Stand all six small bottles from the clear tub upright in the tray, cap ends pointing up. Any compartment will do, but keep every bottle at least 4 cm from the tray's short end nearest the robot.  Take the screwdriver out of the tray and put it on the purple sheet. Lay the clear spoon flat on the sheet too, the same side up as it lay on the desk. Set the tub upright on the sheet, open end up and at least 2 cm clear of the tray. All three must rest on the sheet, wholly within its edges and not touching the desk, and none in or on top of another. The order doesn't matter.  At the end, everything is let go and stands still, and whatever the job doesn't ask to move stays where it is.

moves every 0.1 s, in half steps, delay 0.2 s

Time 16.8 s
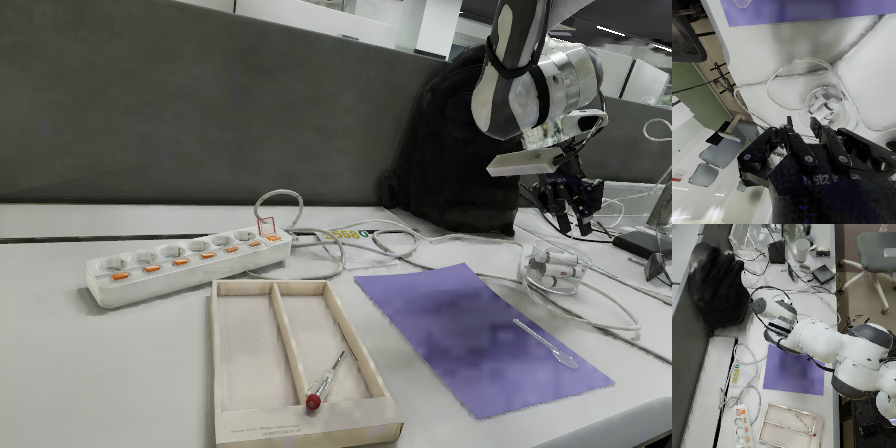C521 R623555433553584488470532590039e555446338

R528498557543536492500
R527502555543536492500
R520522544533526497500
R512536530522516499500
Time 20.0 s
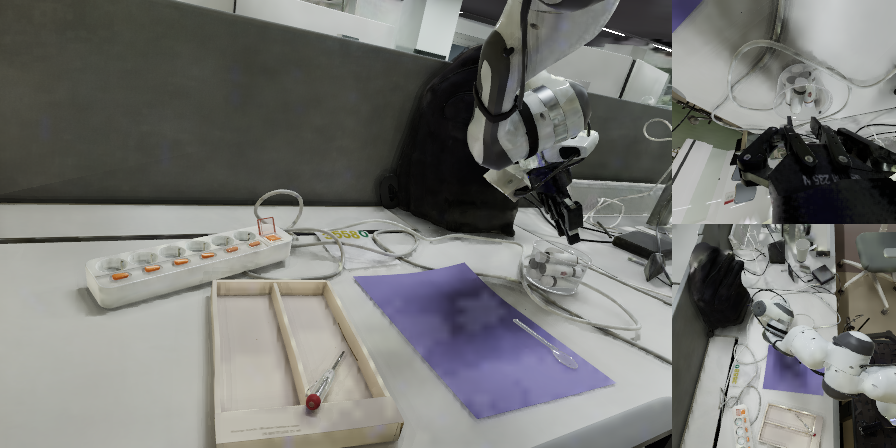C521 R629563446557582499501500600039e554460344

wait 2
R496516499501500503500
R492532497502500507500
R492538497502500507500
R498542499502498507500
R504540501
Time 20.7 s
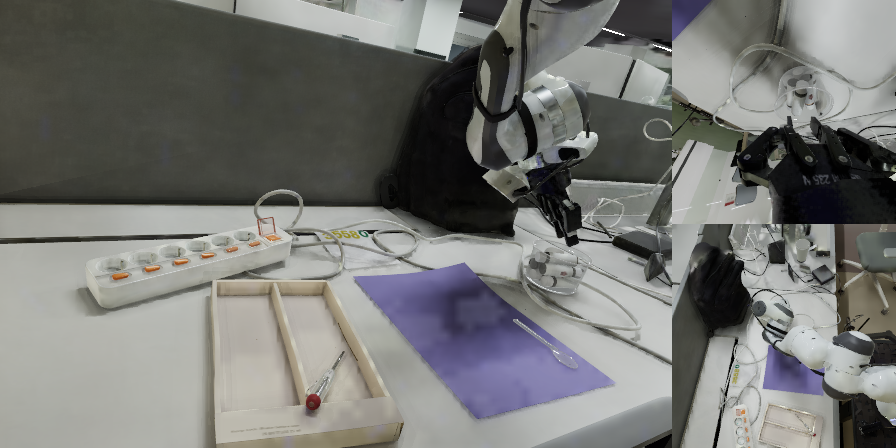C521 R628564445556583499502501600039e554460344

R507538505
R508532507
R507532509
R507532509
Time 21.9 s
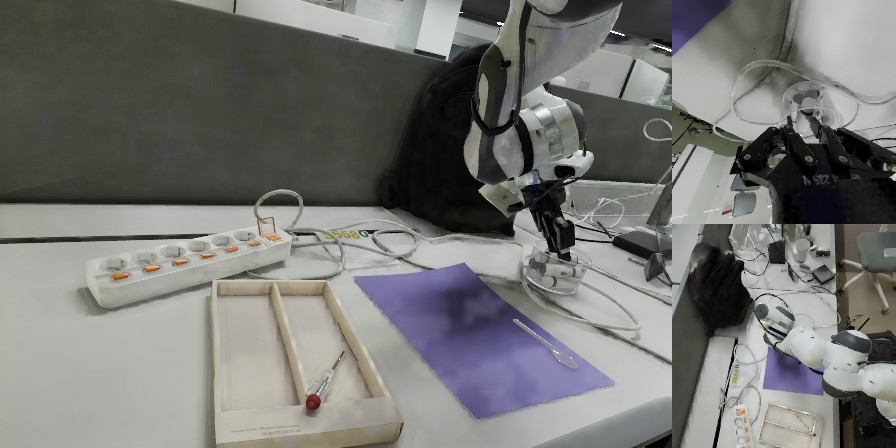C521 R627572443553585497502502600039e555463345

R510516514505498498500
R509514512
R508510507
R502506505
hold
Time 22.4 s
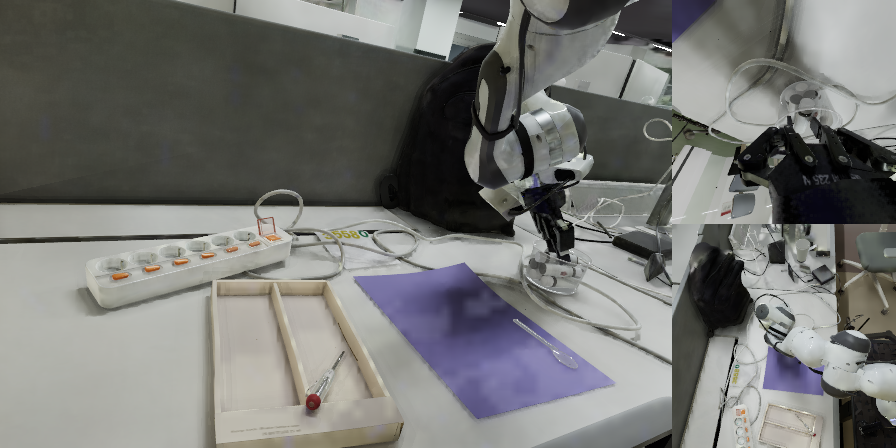C521 R628574444553585499501500600039e556464346

hold
hold
hold
R500498496
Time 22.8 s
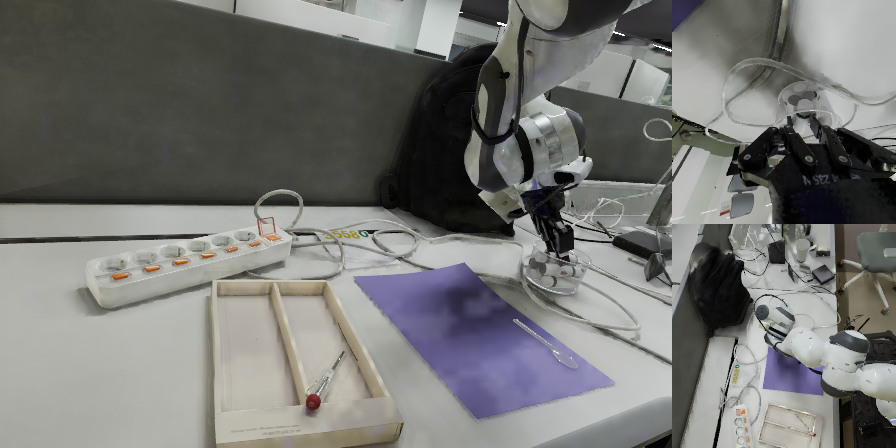C521 R628575445554584500500500600039e556465346

R500498496
R500498496
R500498496
R500498496
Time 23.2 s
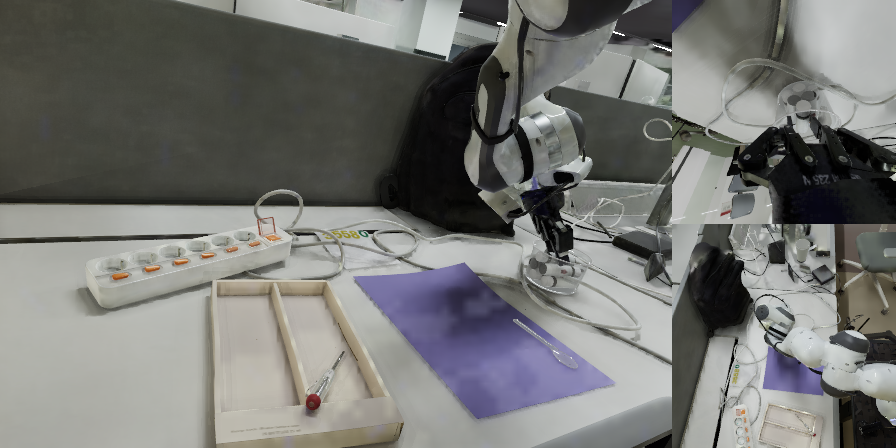C521 R628575445554584500501499600039e556465346

R500498496
R500498496
R500498496
R500498496
R500498496
R500498496
R500498496
R500498496498500499462
R500498496498500499462
R501498498498500499465
R501498496498500499475
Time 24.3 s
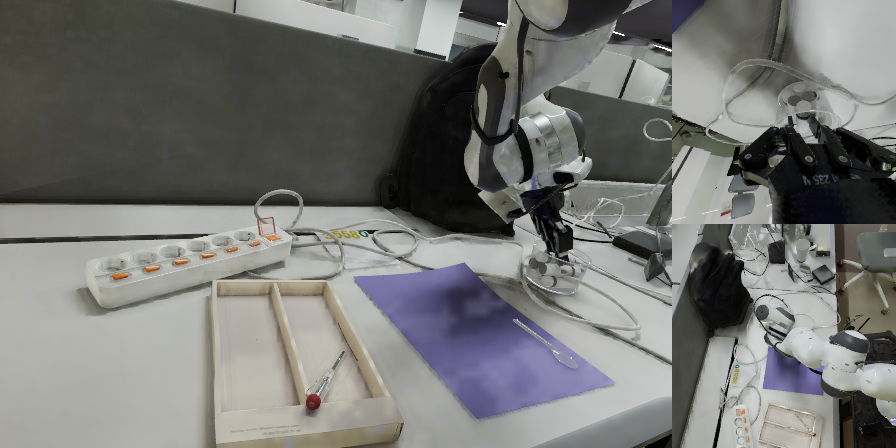C521 R628575445554584500501499600031e556465346

R503498499499500497478
R503498499499500497478
R503498499501500498478
hold
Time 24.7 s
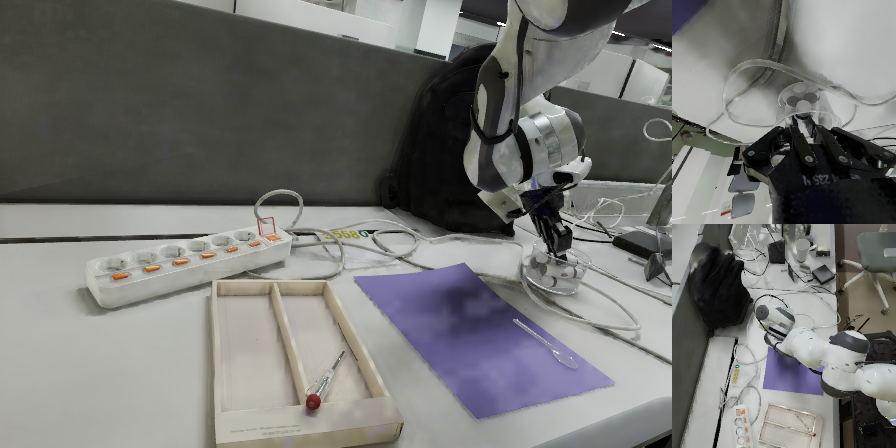C521 R628575445554584500501500600023e556465346

hold
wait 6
R501470503
R504440501
R502416501
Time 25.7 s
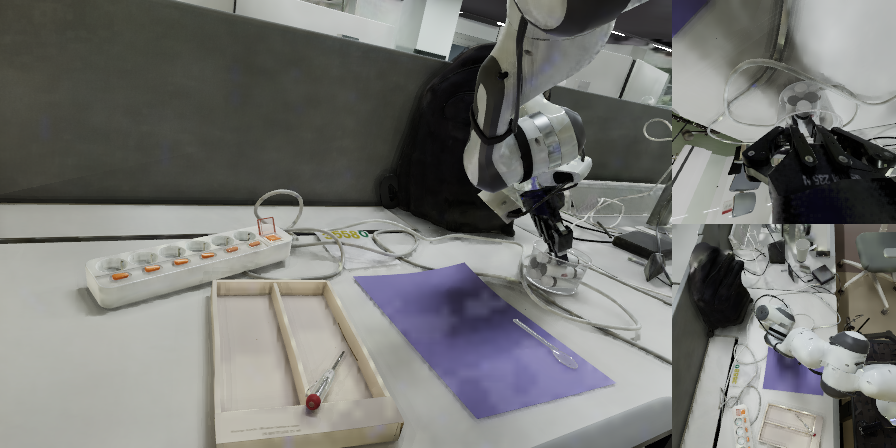C521 R628574445554584500501500600023e555465346

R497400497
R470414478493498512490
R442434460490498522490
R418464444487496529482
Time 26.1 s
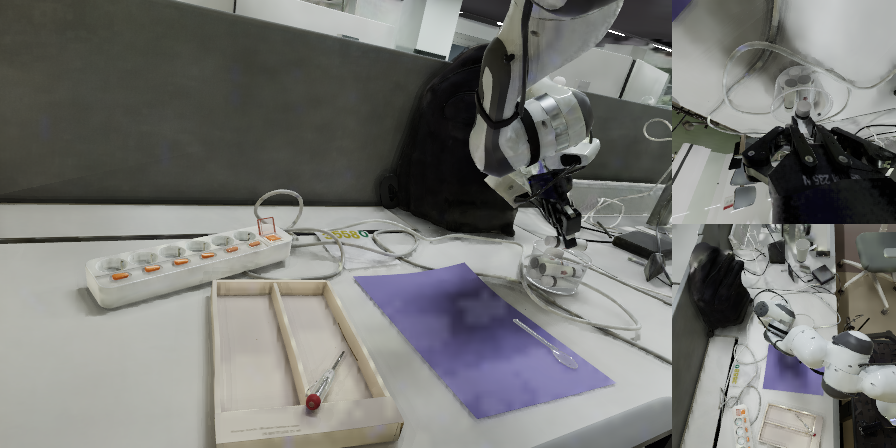C521 R630564446556583502501497600021e554460344

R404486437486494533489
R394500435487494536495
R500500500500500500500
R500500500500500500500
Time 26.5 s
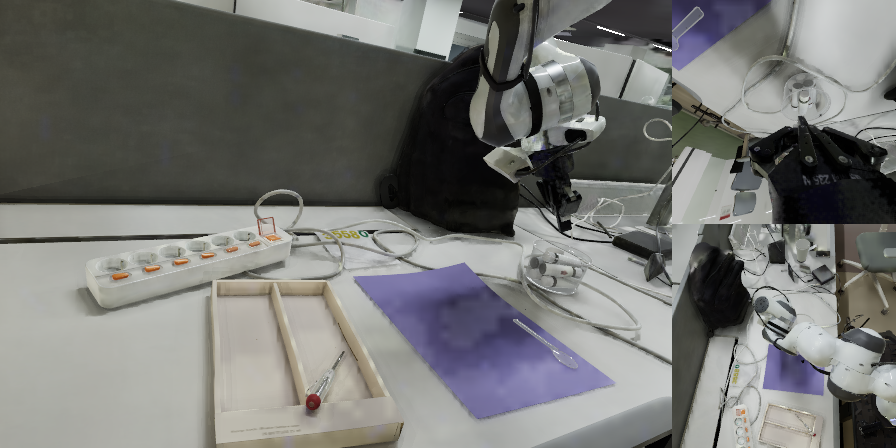C521 R621558441549587499500501600000e553451340

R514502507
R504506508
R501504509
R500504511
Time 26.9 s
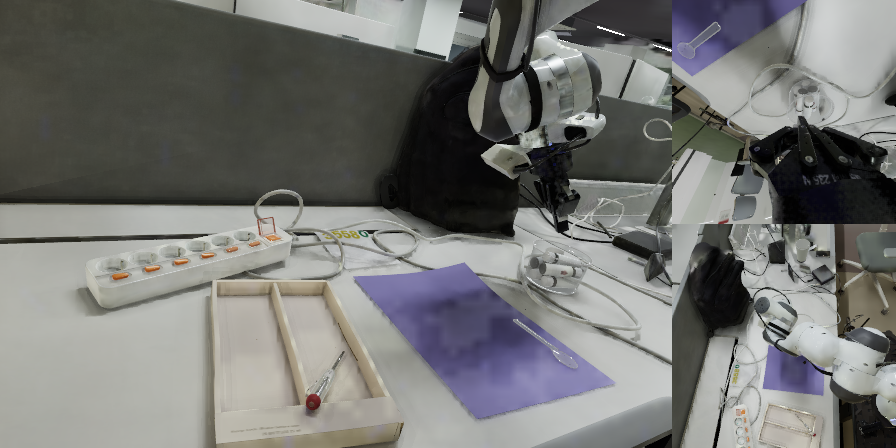C521 R619557439547588498501502600000e553448338

R500504511
R519514524500492504538
R534522534501488509538
R545526540501484513535
R538522535502488511526
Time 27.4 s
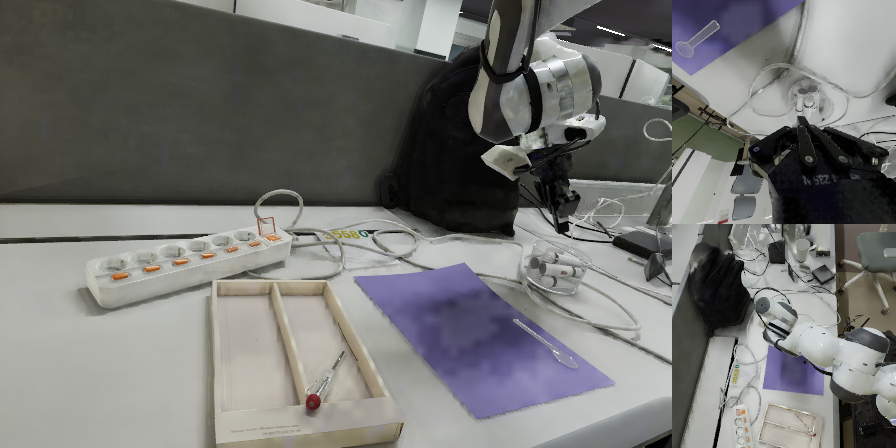C521 R620558439548588499500502600008e554448339

R533520533501488513517
R520518533501488513508
R512518532501488513500
R511518529502490511500
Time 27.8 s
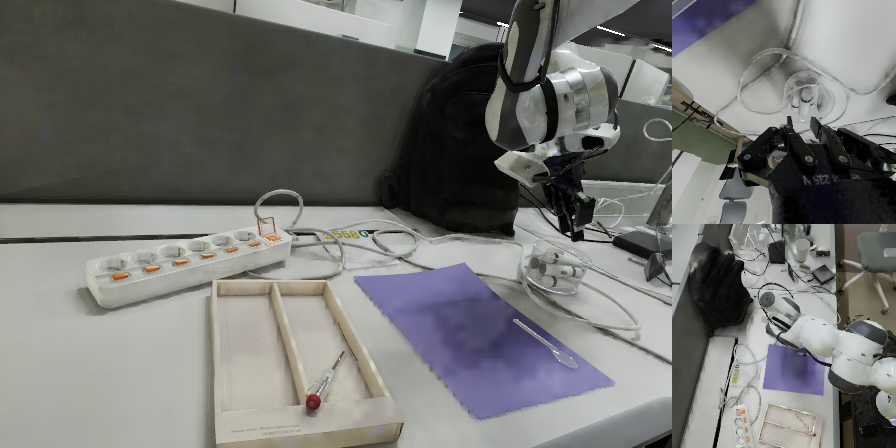C521 R627560442545589501494501600038e559450342

R509516527502490511500
R507516526500492511500
R508516524500492511500
R510516525501492509500
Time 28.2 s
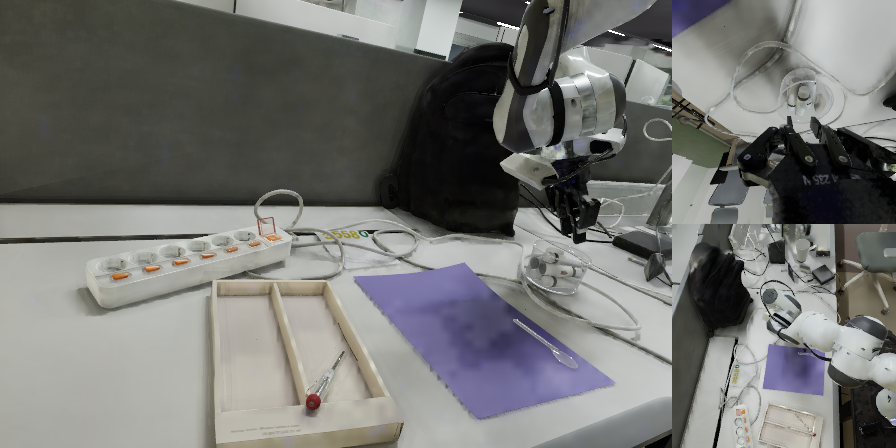C521 R630562445542591503490501600038e563450343

R507514522501494509500
R503512520501494509500
R498510518502496507500
R494508515502496507500
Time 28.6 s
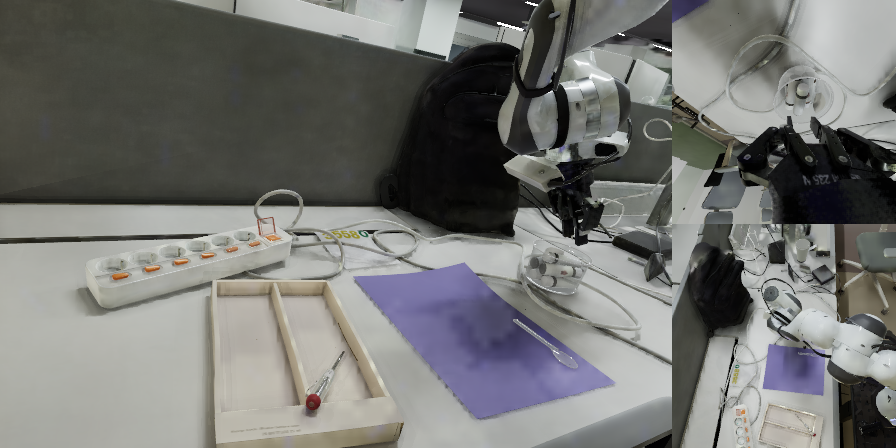C521 R632563446541591504488501599038e565451344

R493506514502496507500
R493506512502496507500
R498506510502498505500
R502504507
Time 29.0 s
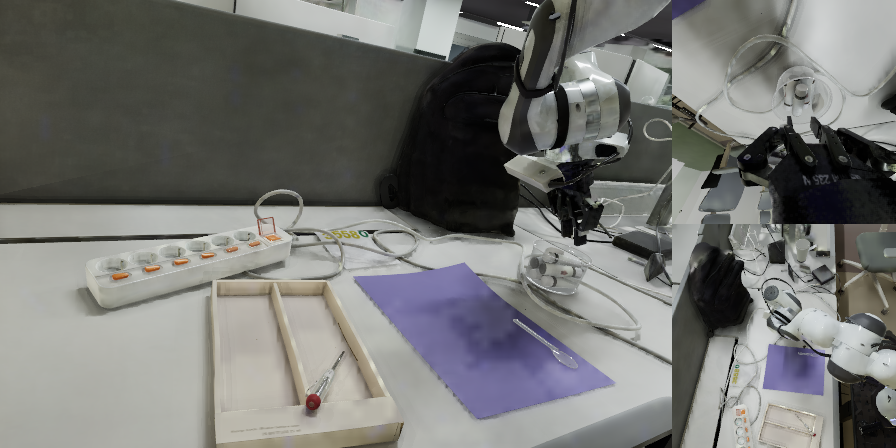C521 R632564447539592505487501599038e566452345

R500502504
hold
hold
hold
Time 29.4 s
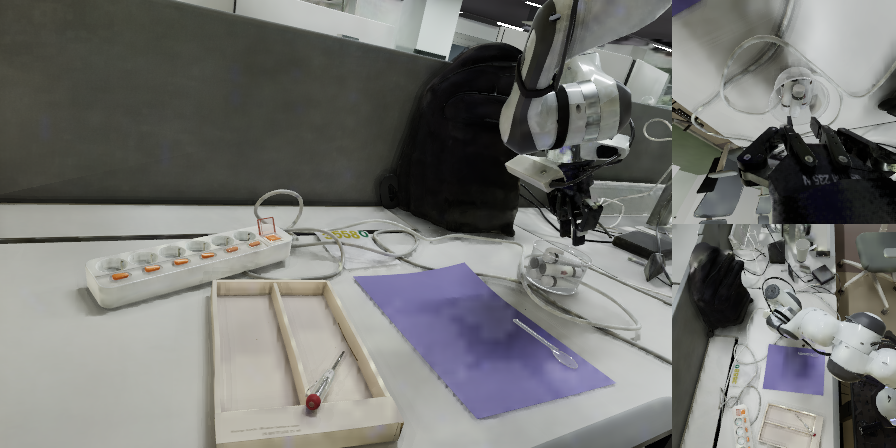C521 R632564448538592506486500599038e567452345

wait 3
R496516492499502502500
R494530487499504502500
R492536486
R496538488
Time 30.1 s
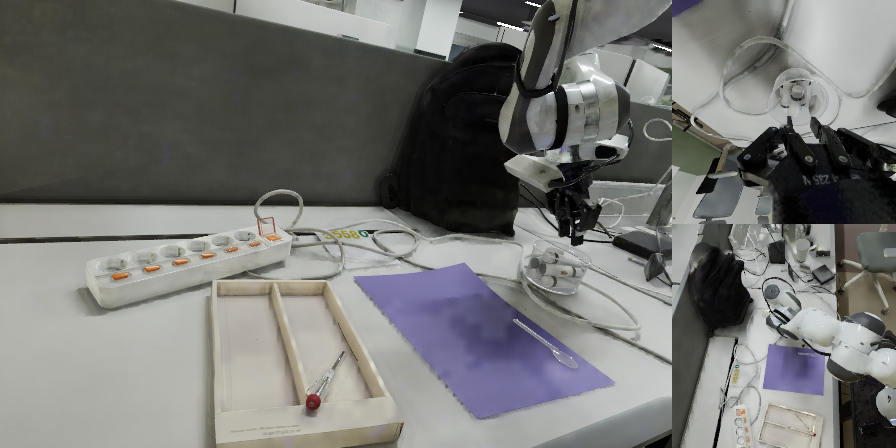C521 R631565448537593506486499599038e567453345

R499534491499504502500
R501528492
R502522494
R503518499
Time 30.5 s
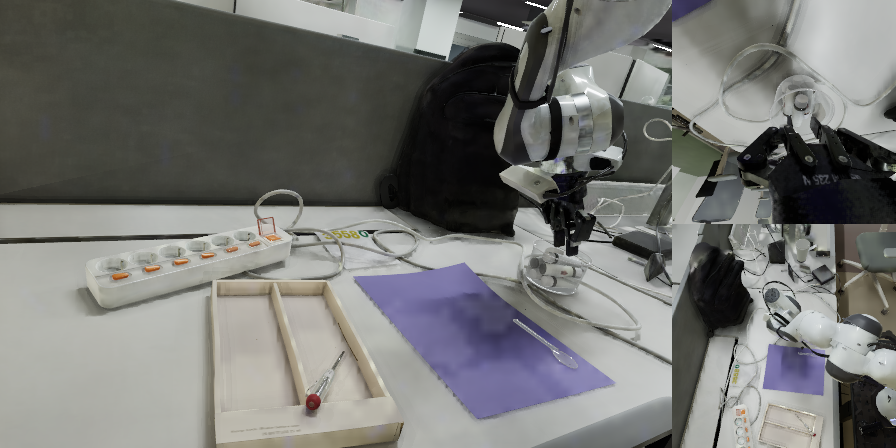C521 R630570447537593504487501599038e567455346

R502518501
R501514503
R501514503
R500514504
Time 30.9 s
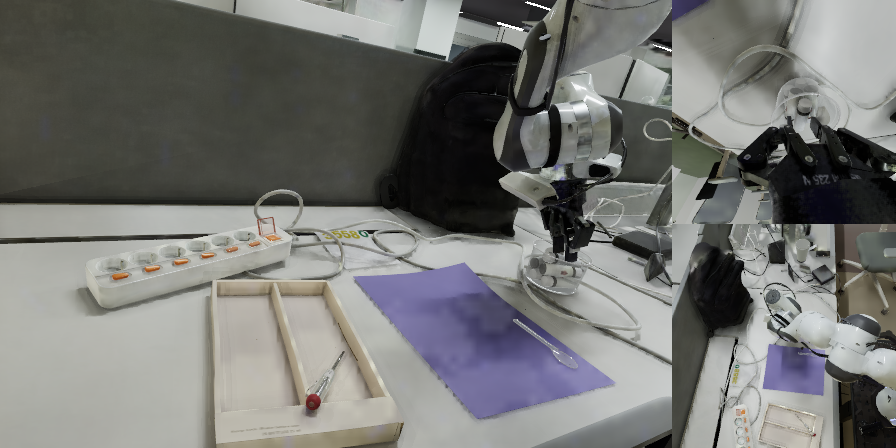C521 R630573446536593504487501599038e567456347

R500510504
R500508504
R501504503
R501502503
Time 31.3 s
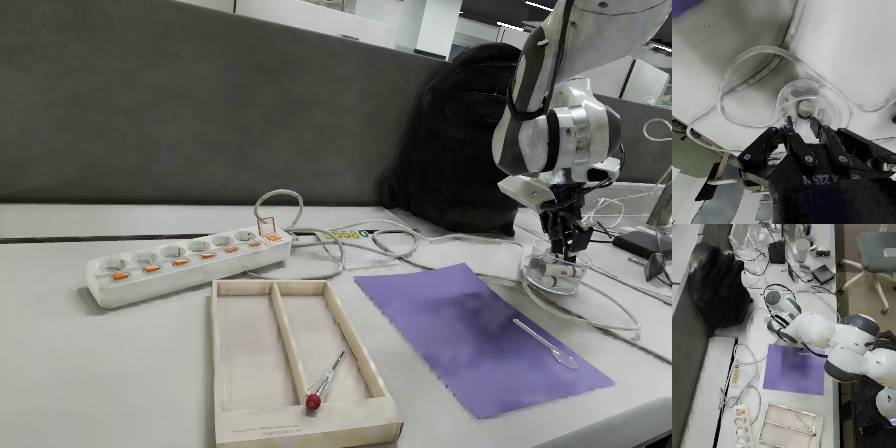C521 R630575446536593504487501599038e567457347

hold
hold
hold
R501502503501502498462
R502500501501502498462
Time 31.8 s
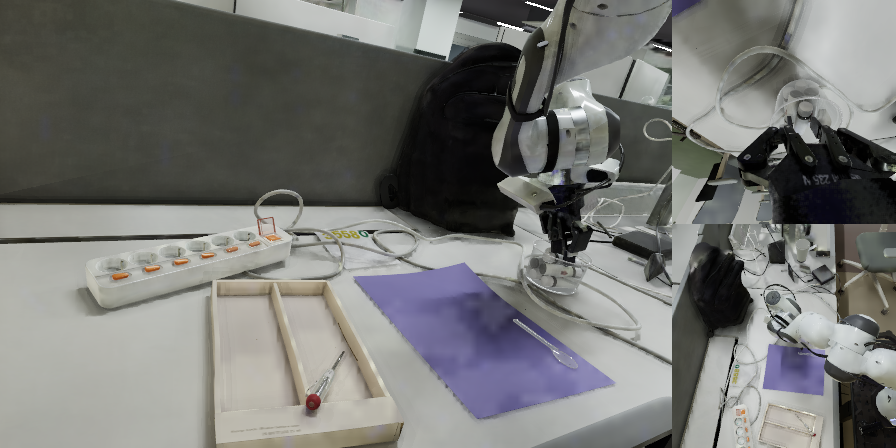C521 R630575446536593504488500599038e567457347

R502500501501500498465
R500500500500500500475
R501500498498500499478
R501500498498500499478
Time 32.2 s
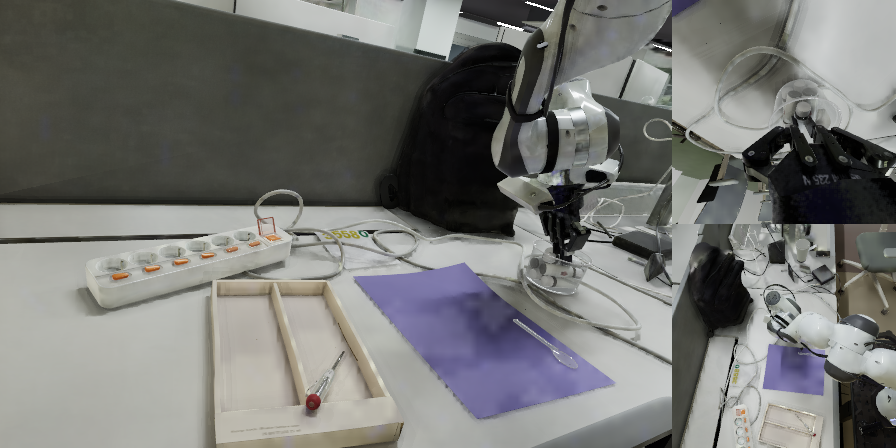C521 R630575447536593504489500599023e567458347

R501500498498500499478
hold
hold
hold
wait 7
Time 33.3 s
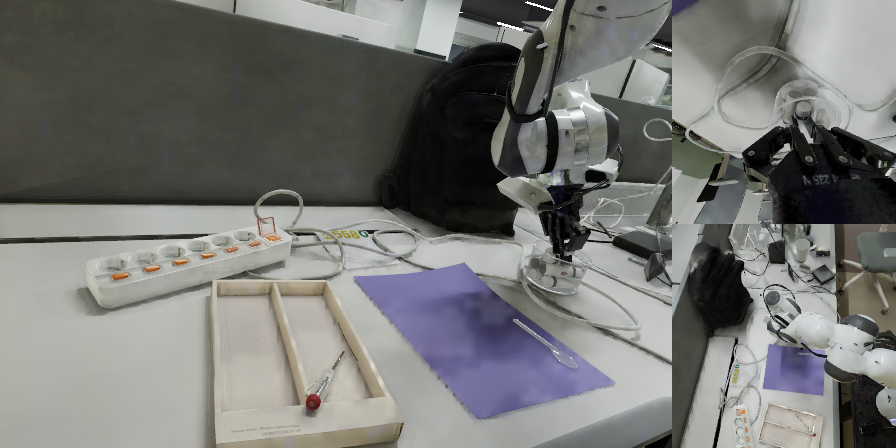C521 R630575447536593504488500599023e567458347

hold
R501470498
R501440498
R501412498
R495390496
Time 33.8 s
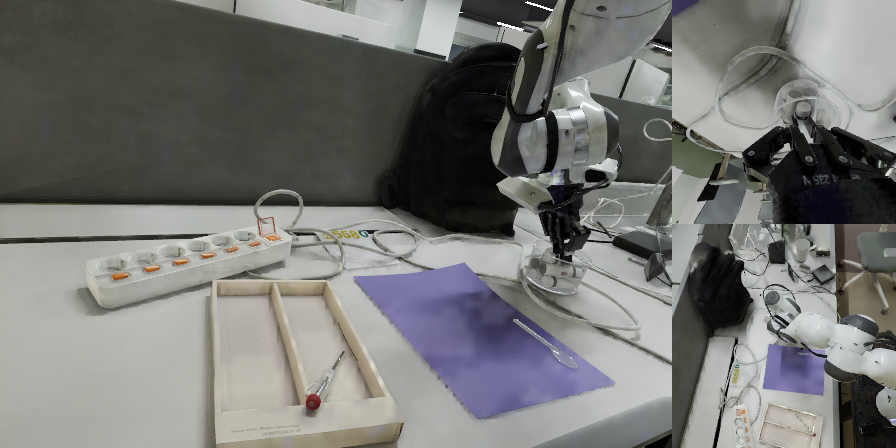C521 R630575447537593504488501599023e567457347

R465400481503502510490
R434418465505502517490
R439450458503500516490
R424474446501502520490
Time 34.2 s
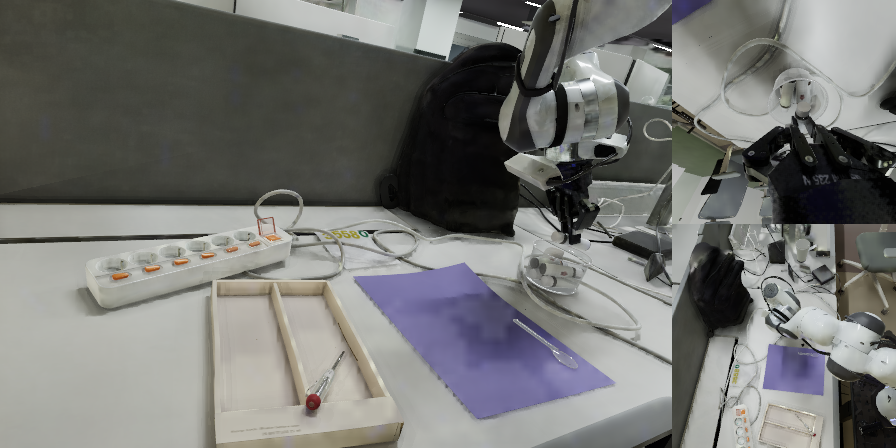C521 R631563448536593504489500599023e567452345

R413490440502502524490
R399498438505504527490
R413496447506504525490
R410492448507504526490
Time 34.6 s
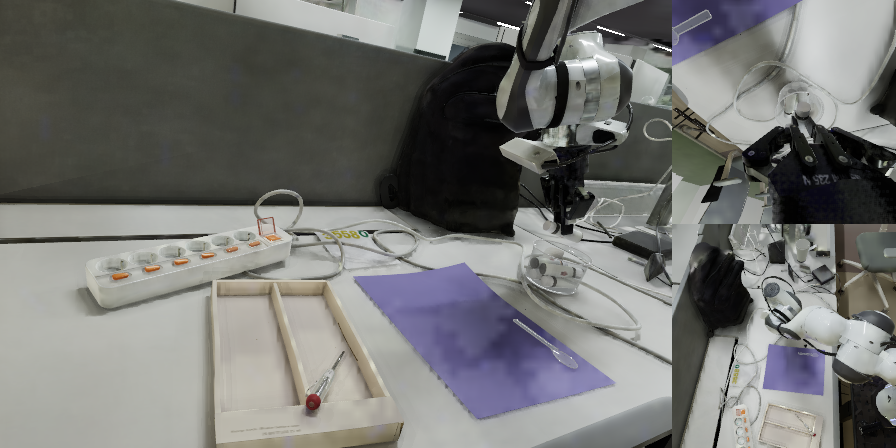C521 R622559444530595504490499600022e566445341

R409490447509506527490
R401492445511506529490
R417490453510504525490
R414490449509504527490
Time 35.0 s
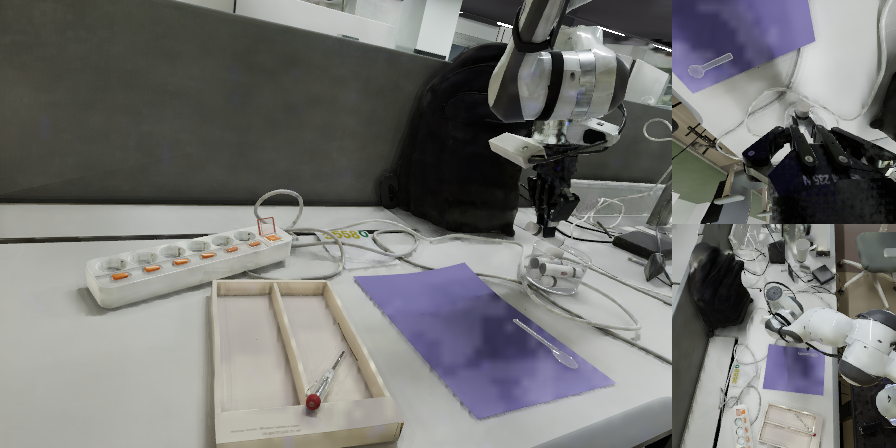C521 R610560438520598503493498600022e565439337

R412490449509504527490
R403492445511504529490
R422490452510504525490
R421488450510502525490
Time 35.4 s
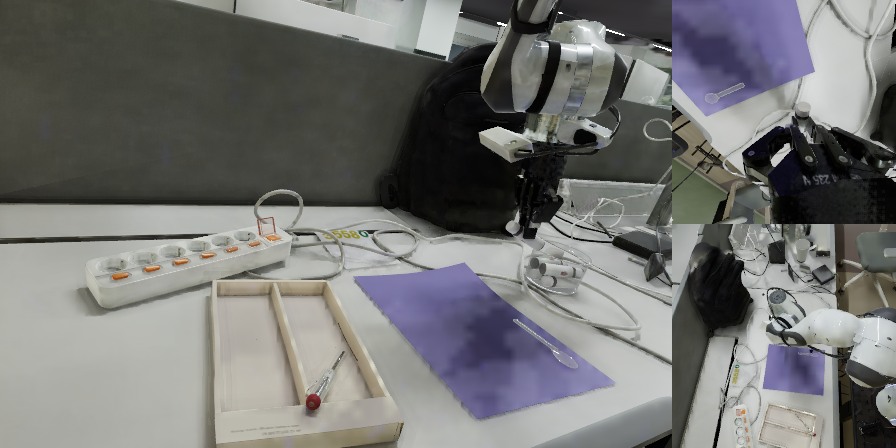C521 R599561433510599504496496600022e565434333

R419488447510502525490
R410490444509504527490
R426490452509502522490
R427488450508502524490
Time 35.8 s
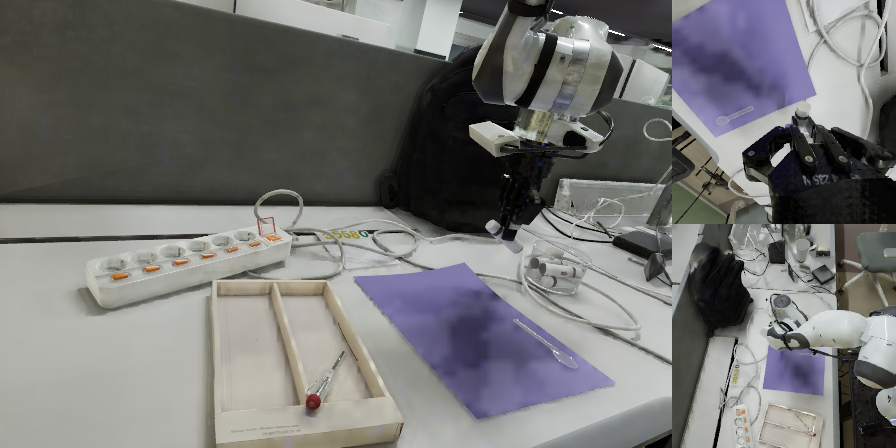C521 R587562428499600506499494600022e565429330

R425488449510504525490
R417490446509504527490
R436488453509504522490
R435488451509504522490
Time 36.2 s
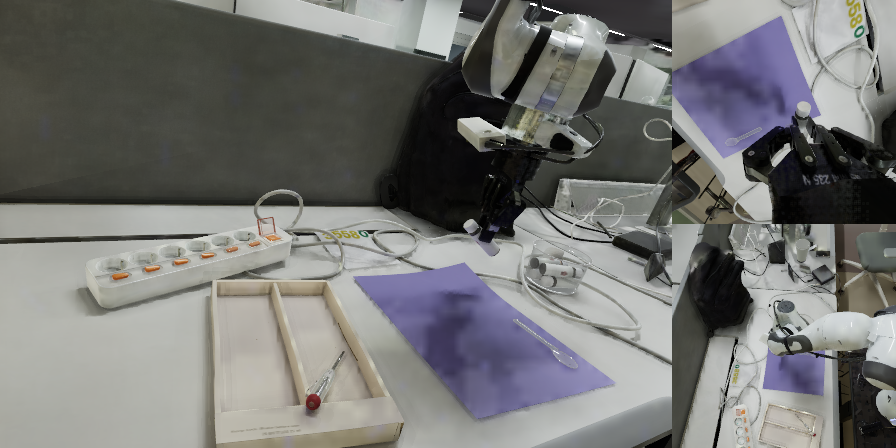C521 R575562423489599507502493600022e566426326

R433488450509504522490
R424490445508506524490
R441490453508504520490
R441490451508506520490
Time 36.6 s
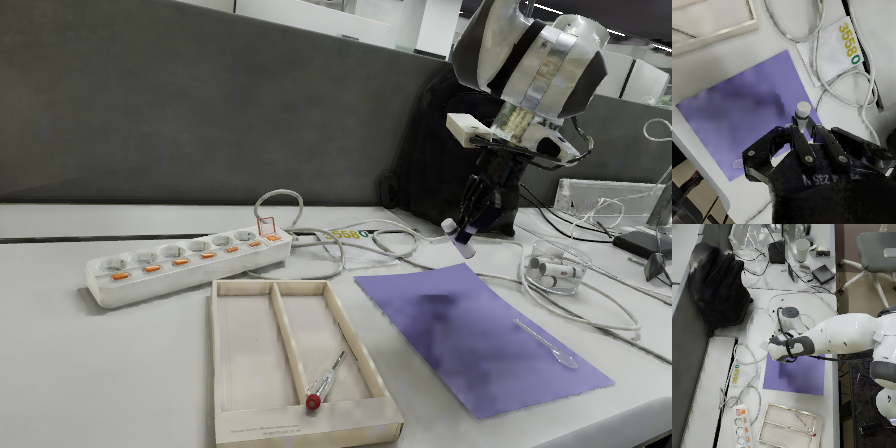C521 R563563418478597508504493600022e567423324

R439490450507506522490
R431490445508506524490
R449490454508506518490
R448490451508506518490
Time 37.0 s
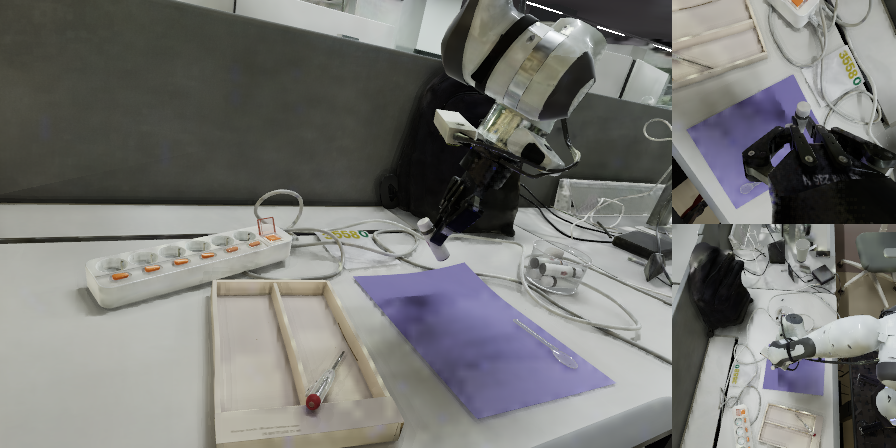C521 R551563413467594509507493599022e567422322

R444492450506506517490
R435492444505506521490
R453494453505506515490
R453494453505506517490
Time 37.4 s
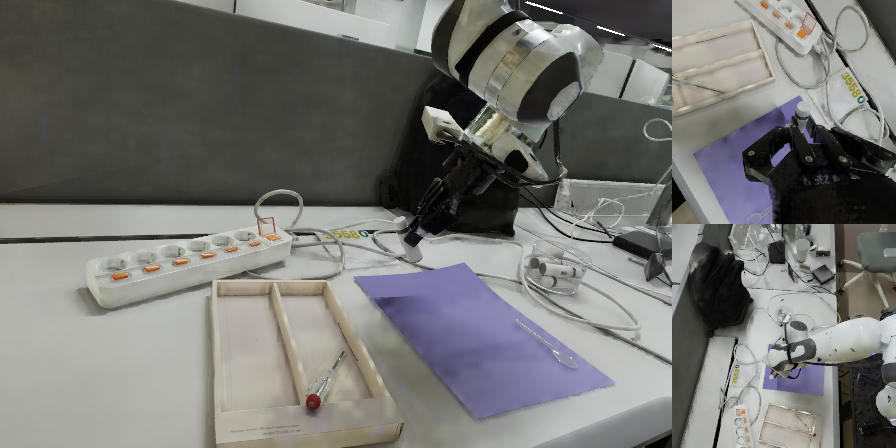C521 R539563407457590511510493599022e567421320

R450494452506508517490
R441494446505508521490
R456496452505506517490
R455496449503506516490
